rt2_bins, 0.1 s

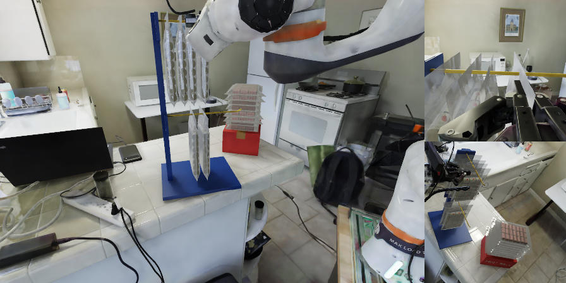R 606 115 520, 72 -69 1, -69 -72 0, 5. Camera 264 652 466, 46 -78 -42, -86 -51 0

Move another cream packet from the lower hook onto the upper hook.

0 128 129 128 128 128 128 255
